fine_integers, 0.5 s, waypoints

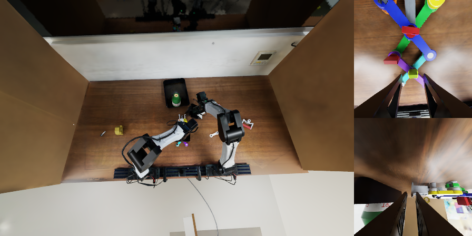R 401 -52 35, 5 64 -76, -100 7 0, 17. L 212 -7 45, 2 -1 -100, -8 -100 1, 42. Camera 28 26 910, 37 0 -93, -4 -100 -1
40108,-5211,3515,-17455,18646,6345,1729,21169,-712,4510,31286,-1267,357,4211

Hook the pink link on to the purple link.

40116,-6252,5150,-17395,18539,6531,1750,21574,-968,6787,31253,-1280,532,4270
